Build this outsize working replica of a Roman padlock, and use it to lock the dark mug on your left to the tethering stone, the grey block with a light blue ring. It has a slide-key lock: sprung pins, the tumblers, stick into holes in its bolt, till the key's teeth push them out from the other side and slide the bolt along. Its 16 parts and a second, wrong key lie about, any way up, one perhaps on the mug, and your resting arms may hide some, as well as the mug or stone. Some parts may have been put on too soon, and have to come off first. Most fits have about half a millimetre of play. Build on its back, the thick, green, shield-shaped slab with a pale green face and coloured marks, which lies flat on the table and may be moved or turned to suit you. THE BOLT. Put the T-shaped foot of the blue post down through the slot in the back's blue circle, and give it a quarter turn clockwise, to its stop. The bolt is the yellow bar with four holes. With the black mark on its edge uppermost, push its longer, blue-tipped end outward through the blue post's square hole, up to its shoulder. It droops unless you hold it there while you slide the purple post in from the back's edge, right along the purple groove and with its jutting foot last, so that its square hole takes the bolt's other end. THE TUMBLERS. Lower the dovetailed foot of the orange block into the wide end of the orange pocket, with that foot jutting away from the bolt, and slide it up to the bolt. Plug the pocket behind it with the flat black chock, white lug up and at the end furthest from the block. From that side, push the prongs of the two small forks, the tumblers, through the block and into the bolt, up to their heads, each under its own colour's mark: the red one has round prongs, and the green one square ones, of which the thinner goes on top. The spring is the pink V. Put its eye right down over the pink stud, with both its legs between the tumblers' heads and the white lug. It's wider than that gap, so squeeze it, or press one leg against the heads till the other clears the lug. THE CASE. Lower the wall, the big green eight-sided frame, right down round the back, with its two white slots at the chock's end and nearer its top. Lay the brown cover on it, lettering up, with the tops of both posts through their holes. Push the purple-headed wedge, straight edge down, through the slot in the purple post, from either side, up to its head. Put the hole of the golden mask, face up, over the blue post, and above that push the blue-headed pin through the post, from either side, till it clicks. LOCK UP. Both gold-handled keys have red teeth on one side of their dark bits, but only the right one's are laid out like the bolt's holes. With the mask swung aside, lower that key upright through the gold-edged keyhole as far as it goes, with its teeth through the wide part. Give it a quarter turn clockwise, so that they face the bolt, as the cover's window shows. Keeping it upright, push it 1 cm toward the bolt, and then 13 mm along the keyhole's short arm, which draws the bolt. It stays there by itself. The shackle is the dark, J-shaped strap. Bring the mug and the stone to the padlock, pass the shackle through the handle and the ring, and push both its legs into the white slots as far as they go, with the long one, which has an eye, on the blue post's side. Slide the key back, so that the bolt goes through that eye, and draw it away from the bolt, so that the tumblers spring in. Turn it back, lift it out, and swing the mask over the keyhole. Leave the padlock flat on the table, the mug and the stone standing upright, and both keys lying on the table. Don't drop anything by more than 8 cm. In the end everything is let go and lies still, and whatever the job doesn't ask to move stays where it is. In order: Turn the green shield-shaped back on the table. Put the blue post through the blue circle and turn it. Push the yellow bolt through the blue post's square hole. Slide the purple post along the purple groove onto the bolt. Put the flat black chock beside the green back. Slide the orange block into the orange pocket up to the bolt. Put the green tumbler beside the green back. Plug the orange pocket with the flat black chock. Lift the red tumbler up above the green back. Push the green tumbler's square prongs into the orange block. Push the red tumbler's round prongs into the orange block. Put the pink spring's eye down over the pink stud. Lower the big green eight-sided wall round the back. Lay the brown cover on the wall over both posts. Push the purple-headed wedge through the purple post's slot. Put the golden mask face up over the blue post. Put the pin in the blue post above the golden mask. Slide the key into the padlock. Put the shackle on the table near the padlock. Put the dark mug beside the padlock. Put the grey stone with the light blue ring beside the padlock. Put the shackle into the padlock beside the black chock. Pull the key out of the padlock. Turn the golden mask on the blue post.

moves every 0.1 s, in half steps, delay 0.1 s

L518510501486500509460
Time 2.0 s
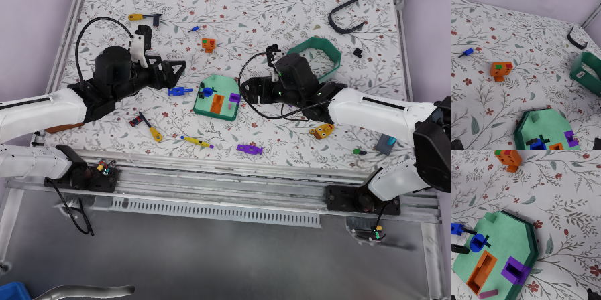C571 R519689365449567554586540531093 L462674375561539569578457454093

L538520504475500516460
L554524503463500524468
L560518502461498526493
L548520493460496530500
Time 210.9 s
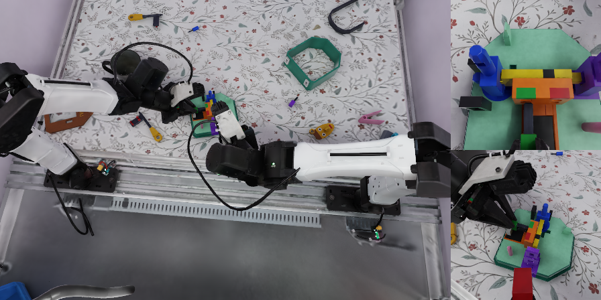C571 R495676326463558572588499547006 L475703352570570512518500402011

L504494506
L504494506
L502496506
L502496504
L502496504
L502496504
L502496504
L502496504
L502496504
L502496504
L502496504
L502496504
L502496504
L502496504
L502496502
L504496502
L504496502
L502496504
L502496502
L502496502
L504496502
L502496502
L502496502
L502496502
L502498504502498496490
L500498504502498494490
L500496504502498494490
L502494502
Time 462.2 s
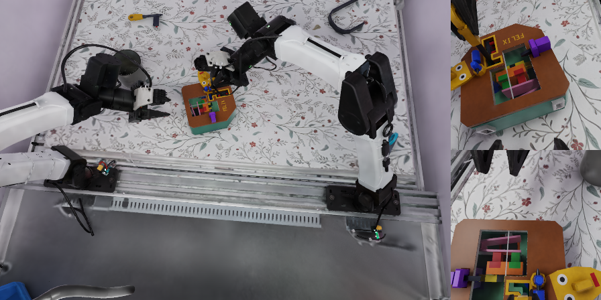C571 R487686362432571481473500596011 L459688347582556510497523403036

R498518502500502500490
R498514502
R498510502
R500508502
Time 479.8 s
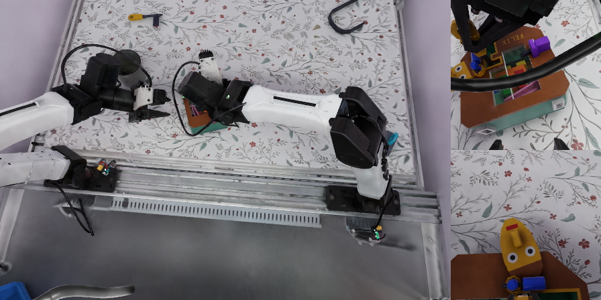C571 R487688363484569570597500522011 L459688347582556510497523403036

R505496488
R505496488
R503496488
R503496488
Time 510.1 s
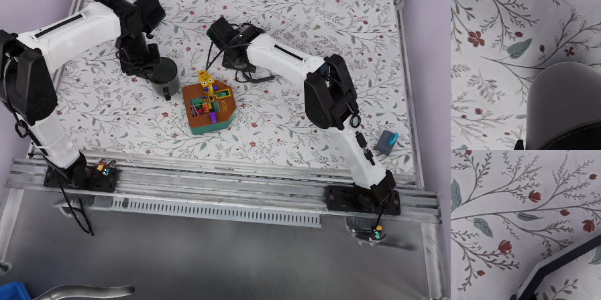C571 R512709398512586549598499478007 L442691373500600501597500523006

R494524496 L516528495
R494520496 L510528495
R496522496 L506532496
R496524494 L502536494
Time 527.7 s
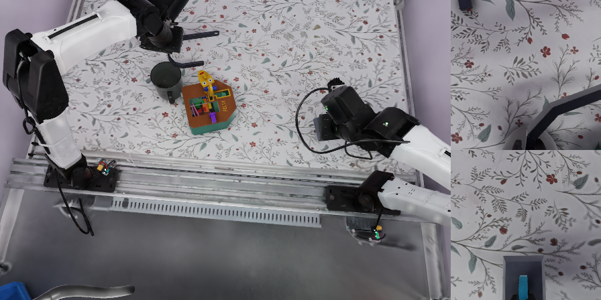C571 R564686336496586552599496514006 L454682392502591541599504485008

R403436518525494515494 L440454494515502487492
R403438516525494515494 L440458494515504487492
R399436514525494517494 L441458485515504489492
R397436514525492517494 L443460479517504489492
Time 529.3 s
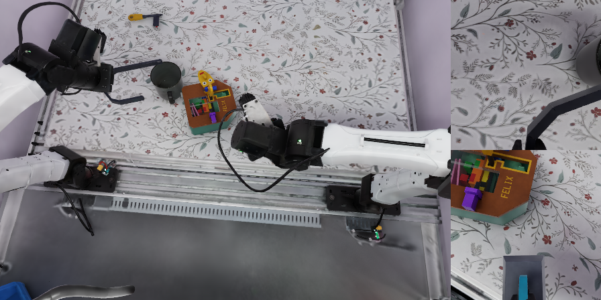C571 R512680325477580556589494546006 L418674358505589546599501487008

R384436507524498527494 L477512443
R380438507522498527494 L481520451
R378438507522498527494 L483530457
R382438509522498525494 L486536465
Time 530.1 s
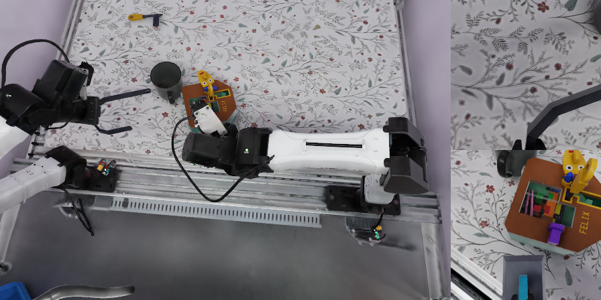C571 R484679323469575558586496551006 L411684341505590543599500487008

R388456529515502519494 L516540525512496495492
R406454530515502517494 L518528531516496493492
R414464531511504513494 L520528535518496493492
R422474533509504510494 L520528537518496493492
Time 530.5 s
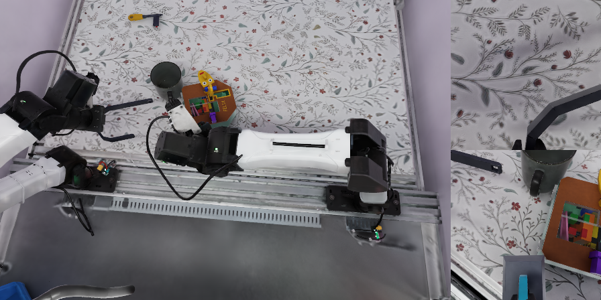C571 R470681325467574558585497552006 L411692341504591541599501488008

R424484539502504508494 L522532537518498493492
R432496540498502504494 L522532537518498493492
R455506545494502502494 L524526539518498493492
R467506544492502500494 L524524541517496491492
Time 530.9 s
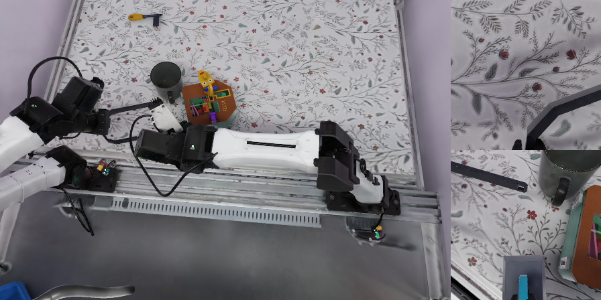C571 R461686328469577556586497552006 L412699341504591541599502487008

R476504541492502502494 L525518543517496491492
R476498535494500504494 L525516543515496491492
R479484525498500508494 L522506539516498493492
R481480525501500510494 L522504537516498493492
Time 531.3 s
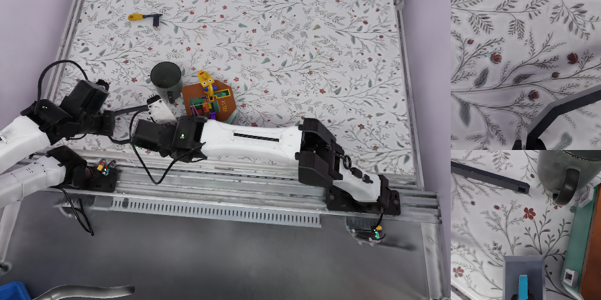C571 R461694332474582551586495551006 L413703343504591542599501488008

R481476525501500512494 L522504535516498493492
R481474525503500512494 L520504533516498493492
R482478529503500512494 L516500529516498493492
R484482529505500512494 L514496527516496493492
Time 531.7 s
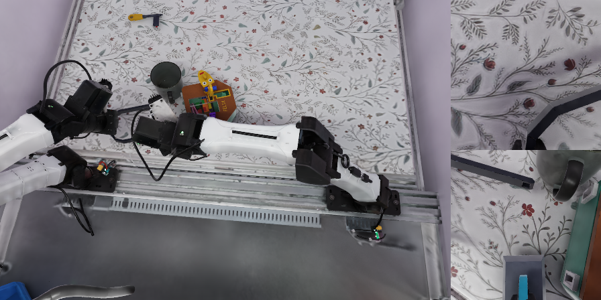C571 R461694333475583550586496551006 L414704344505591542599501487008

R484484527505500512494 L514492525514496493492
R484488527505500512494 L512492525514496495492
R484490527503500512494 L512492525514498495492
R484486527505500512494 L511492523514498495492
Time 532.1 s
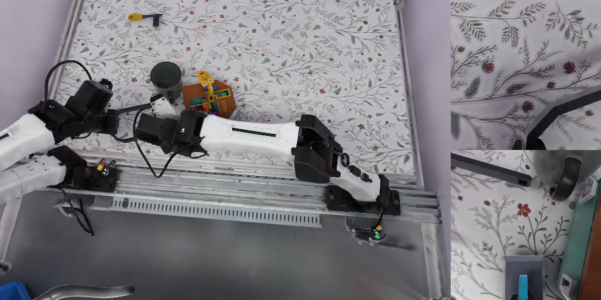C571 R462696334475584548586496551006 L415704345505589544599500488008

R481482525505500512494 L509494517510498495492
R479478521507500512494 L507496512506500496492
R479476519507500514494 L504496508
R477476517507500514494
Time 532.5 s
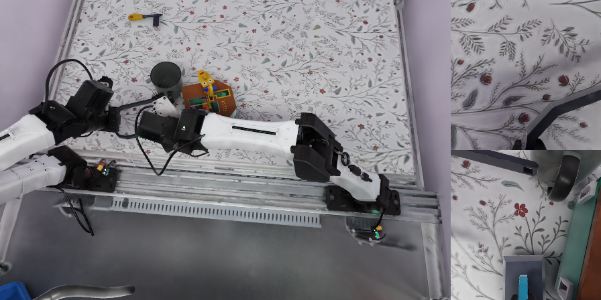C571 R462697335476584548586496551006 L416703347507587548599499489008

R477476517507500514494
R479476517507500512494
R485478515505500510494
R491480511504500506494
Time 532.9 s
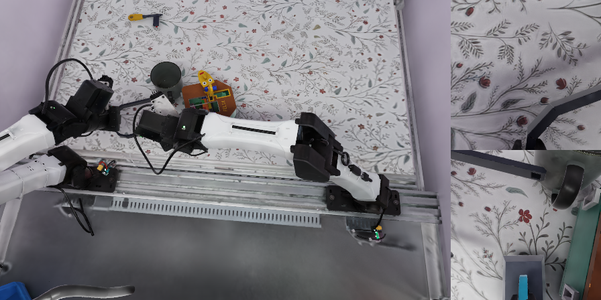C571 R460696336473583549586498551006 L416703348507587549599498489008

R494484506
R496486502
R496486500
R496486500
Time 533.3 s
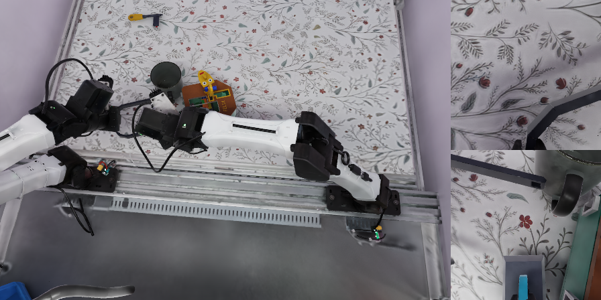C571 R460696337472582549586499551006 L416703348507587549599499488008

R496486500
R498488500
R502494500
R504498500
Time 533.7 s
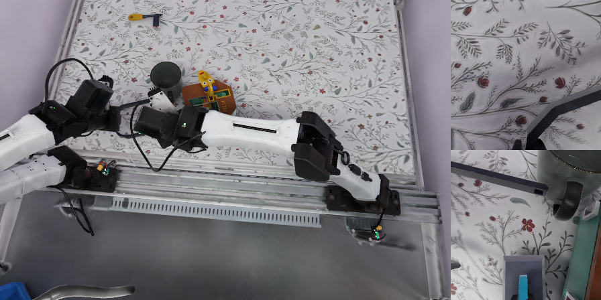C571 R459695337471582550586500551006 L417703348508587548599498488008

hold
hold
hold
hold
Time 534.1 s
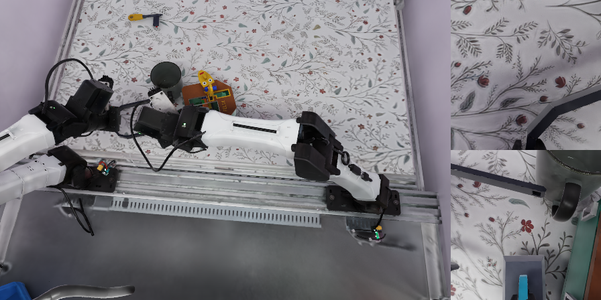C571 R459694338471581550586499551006 L416703347507587548599498488008

hold
hold
hold
hold
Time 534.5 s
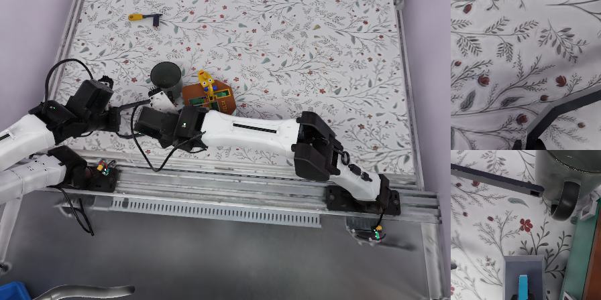C571 R459695337471582550586499551006 L416703347507588548599498488008

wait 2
R502504500
R504510500502500502494
R506518502
R510524501
R508518504
R504508504502498506494
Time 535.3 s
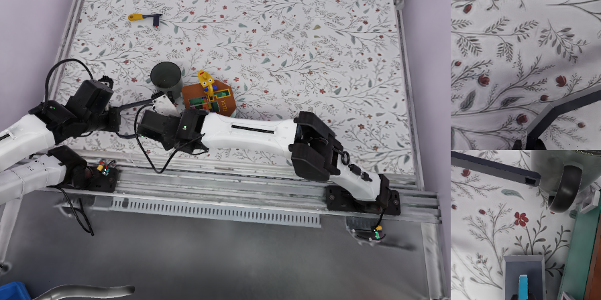C571 R462700337474583550586496551006 L416703347507588548599498488008

R498492504503498510494
R498490504503498510494
R498492506503500510494
R498498506500500508494
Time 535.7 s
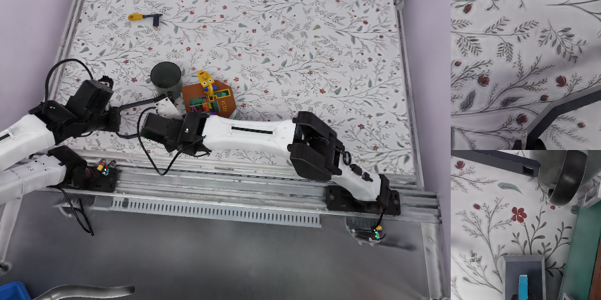C571 R462702337473582550586497551006 L416703347507588548599498488008

R500500506500500506494
R500502506
R502504504
R504504504
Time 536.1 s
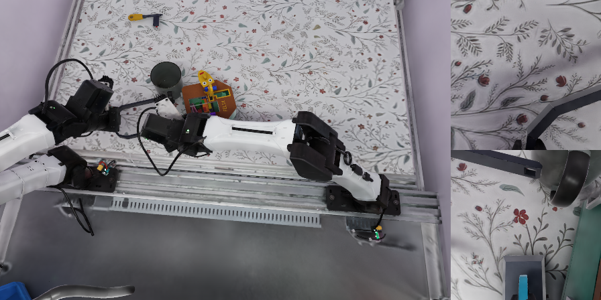C571 R461702337472582550586498551006 L416703347507588548599498488008

R504504504
R504504504
R504504504
R504504504
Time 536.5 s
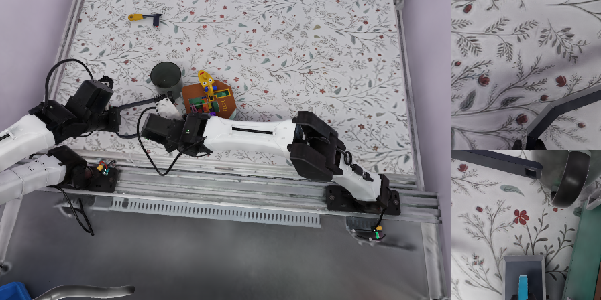C571 R461702337471581551586498551006 L416703347507588548599498488008

R504504504
R504504504
R504504504
R504504504
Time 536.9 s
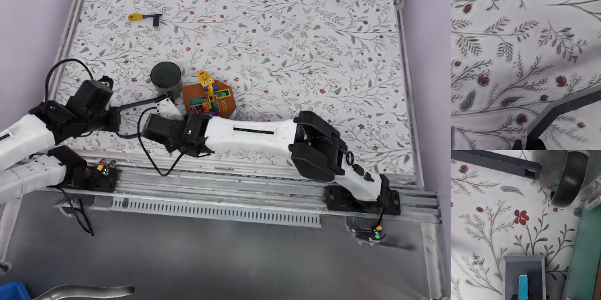C571 R461702337470581551586499552006 L416703347507588548599498488008

R504504504
R502504502
R502504500
R502504496
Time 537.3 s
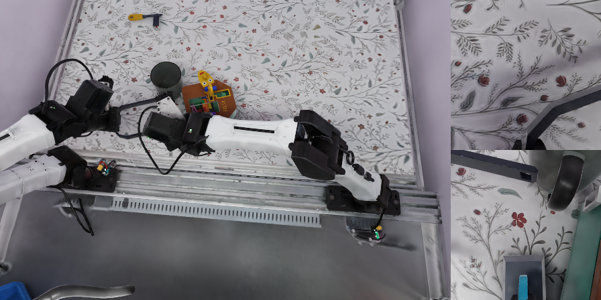C571 R462702339470581551586499551006 L416703347507588548599498488008

R500504494
R500504492
R500504492
R500504492
R500502492
R500504492
R500502492
R500502494
R500502496
R502502498
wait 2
R502502500
R502500502500500500494
R502500502500500500524
R500500500500500500524
R500500500500500500522
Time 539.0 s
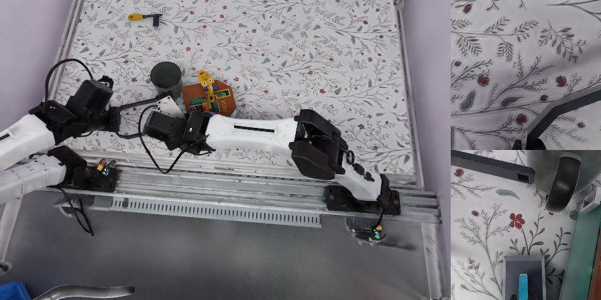C571 R462702339470581551586500551027 L416703347507588548599498488008

hold
R498498504
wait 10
R500484498 L502498500498500502492
R500468494 L504498500496500504492
R503448490 L508498500494500506492
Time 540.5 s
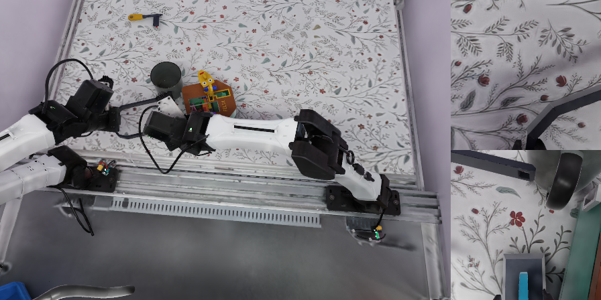C571 R462702338471581550586499551029 L416704347507588547599499488008

R507428488502498502500 L510496501492500506492
R518426471506496506500 L514494503496498504492
R527432452513492509500 L516494505
R534454436517490513500 L518494503
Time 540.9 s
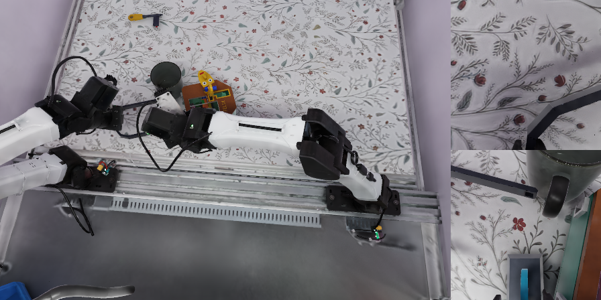C571 R463693337468579552586501552029 L418705347503590542599502488008

R534478430521486515500 L520492507
R524494438521488517500 L525490511
R519498451521490519500 L525492511
R506494472517494517500 L521492511
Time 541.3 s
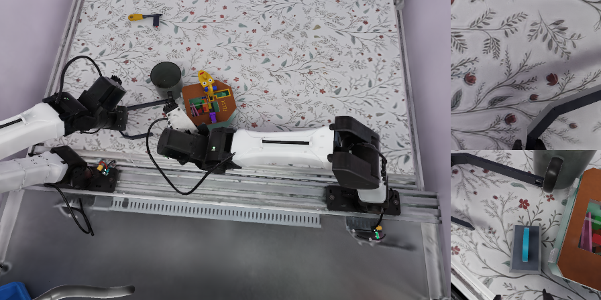C571 R470691326460573556581500558029 L420705347502591541599503487008

R503488478515494517500 L521492511506498498492
R503486480515496515500 L523492511506498498492
R507492480513496511500 L523492511506500496492
R509494477511496509500 L525492511506500496492
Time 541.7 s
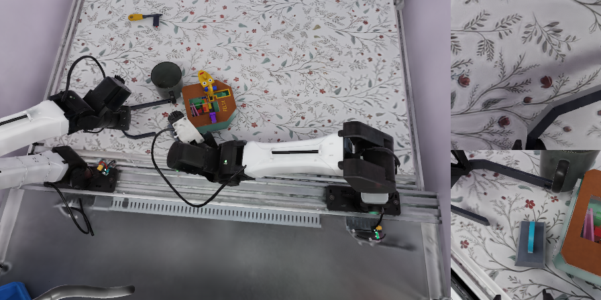C571 R471690322454566559580502560029 L422705348501591541599504488008

R507496480508496508500 L525492511506498496492
R511500481508496508500 L527494510506498496492
R509500485506496504500 L523494509
R507502490506498502500 L520496507
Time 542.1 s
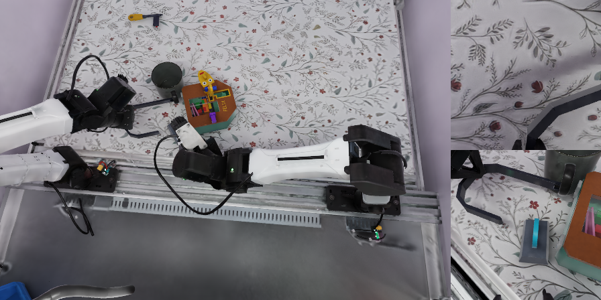C571 R472689320450563560579503562029 L424705349502591542599503489008

R504500494 L520496505
R506504496 L522496505
R506506496 L522496505
R506506496 L516496503
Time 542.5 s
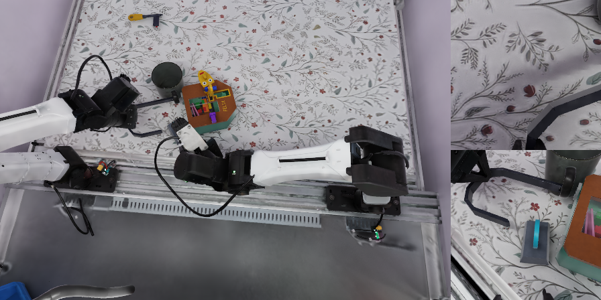C571 R472689320450562561579503562029 L426705349502590543599503489008

R506506496 L510496501
R504504496 L506496502
L506494502
L506494502
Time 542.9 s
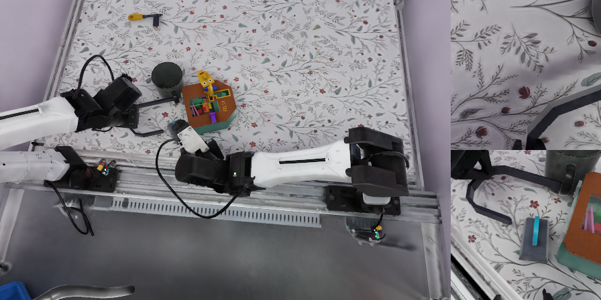C571 R472689319450562561578502562029 L427705349503590543599502489008

L504496502
hold
hold
hold
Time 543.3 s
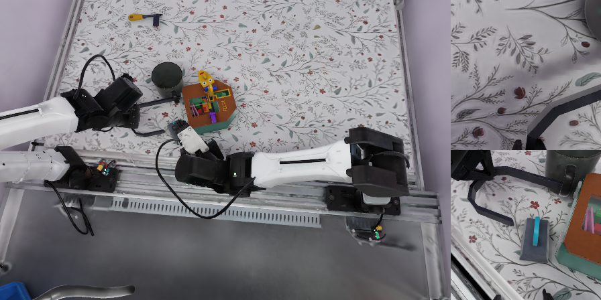C571 R472689319450561561578502562029 L428705349503590544599502489008

L500498500
L502496498504500500492
L504496498
L504496498
L504498500
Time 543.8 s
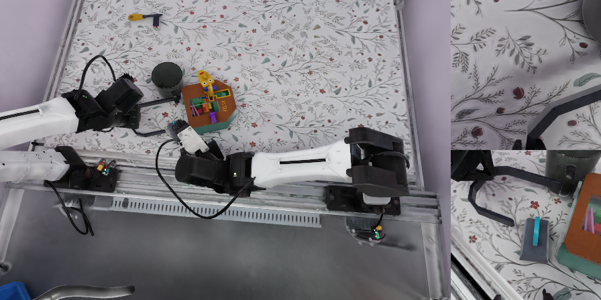C571 R472689319450561561578502562029 L428704349503589545599502488008

L504498502
L506498502
L506498504
L508498504
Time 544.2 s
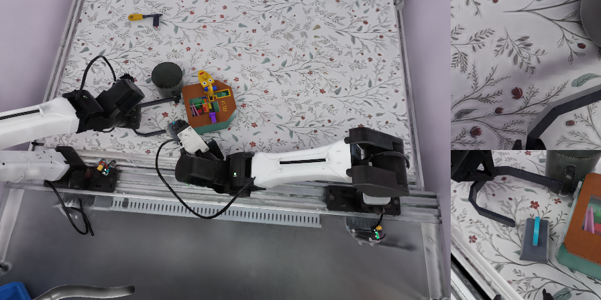C571 R472689319450561561578502562029 L429704349503589545599502489008

L508500504
L510500503
L512500503
L514498505
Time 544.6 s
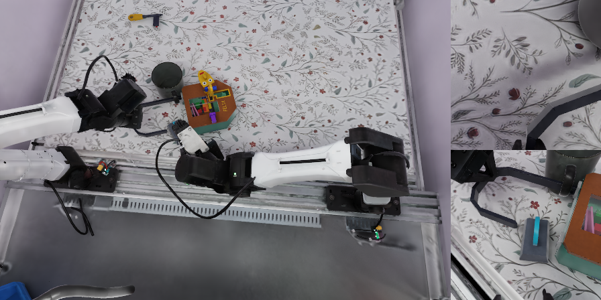C571 R472689319450561561578502562029 L430704349502589545599503489008

L516498507
L520498505
L522500505
L516500505
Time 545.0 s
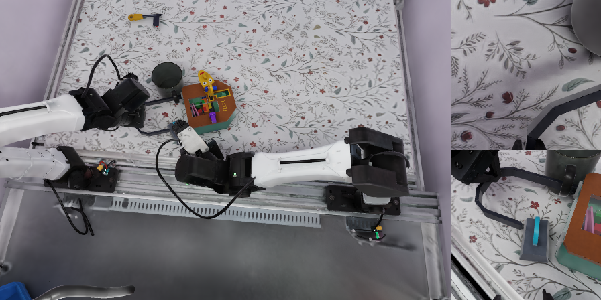C571 R472689319450561561578502562029 L432704350502589545599503489008

L516500505
L516500505
L516500503
L518498505
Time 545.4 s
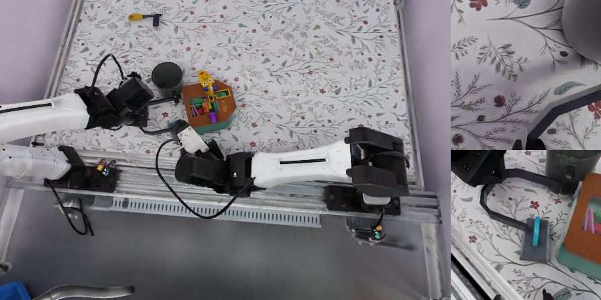C571 R472689319450561561578502562029 L434704351503589545599503489008

L518500505
L516498505
L518500505
L518498505
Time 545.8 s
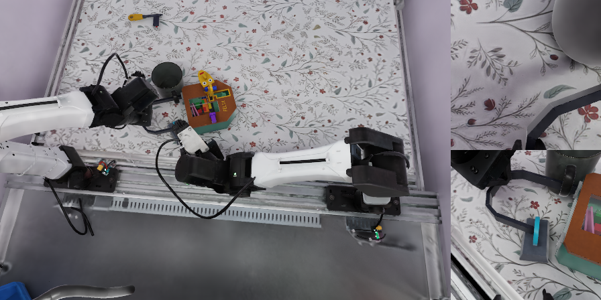C571 R472689319450561561578502562029 L436704351503589545599503489008

L516500503
L516498505
L516500503
L518498505
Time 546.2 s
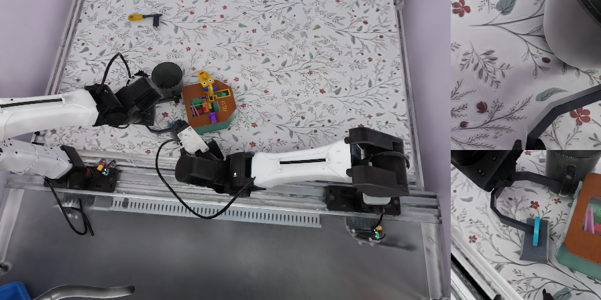C571 R472689319450561561578502562029 L438704352503589545599503489008

L516500503
L514500503
L512500503
L510498503
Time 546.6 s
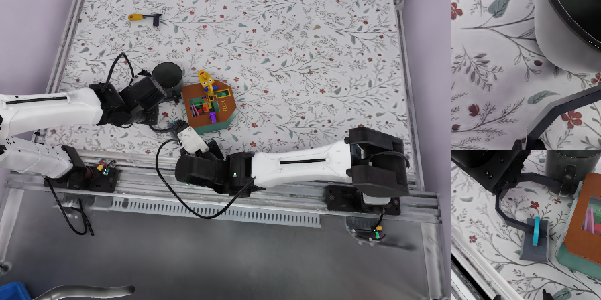C571 R472689319450561561578502562029 L440704352503589545599503489008

L510498503
L510500503
L512500503
L514500503
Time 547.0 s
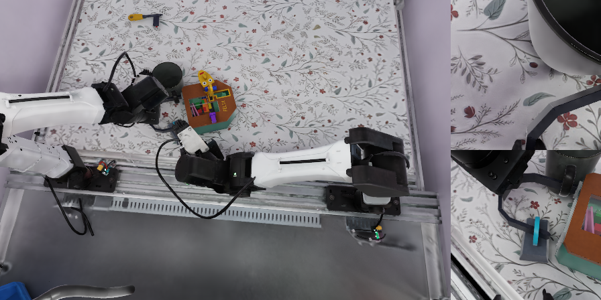C571 R472689319450561561578502562029 L442704353503589545599503489008

L514500503
L510500503
L506500502
hold
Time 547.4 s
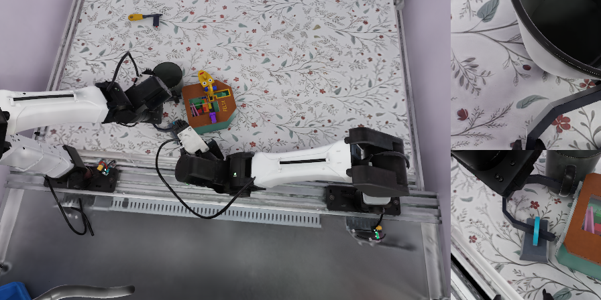C571 R472689319450561561578502562029 L443704353503589545599503489008

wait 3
L502500504
L504500502
L506500502
L508500502
L508500502
L508500502
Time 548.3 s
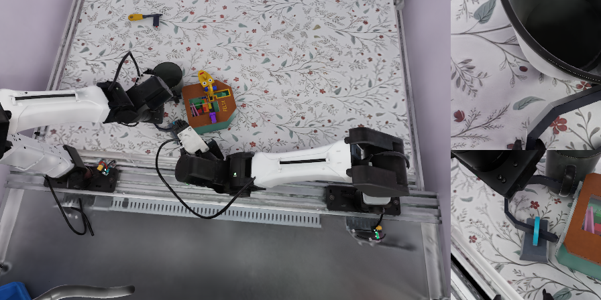C571 R472689319450561561578502562029 L444704353503589545599502489008

L506500502
L506500502
L508498502
L510498503
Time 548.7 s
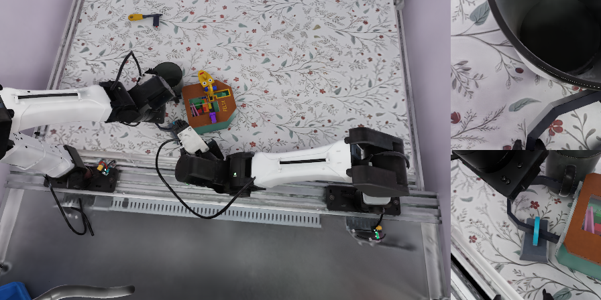C571 R472689319450561561578502562029 L445704354503589545599502489008

L510500503
L512500503
L512500503
L514500503
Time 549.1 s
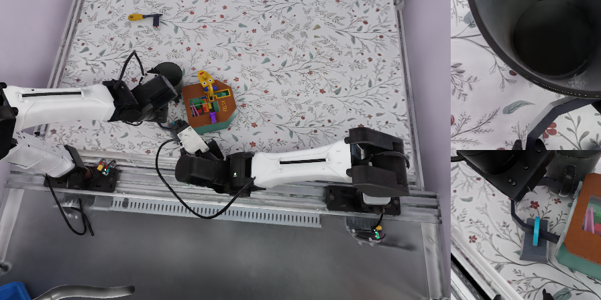C571 R472689319450561561578502562029 L447704354503589545599502488008

L514500503
L512500503
L510498503
L508498502
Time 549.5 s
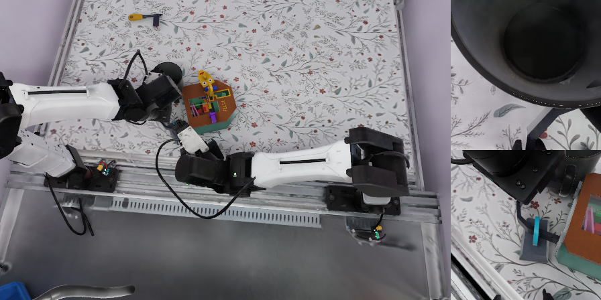C571 R472689319450561561578502562029 L449704355503589545599502488008

L506500502
hold
hold
hold
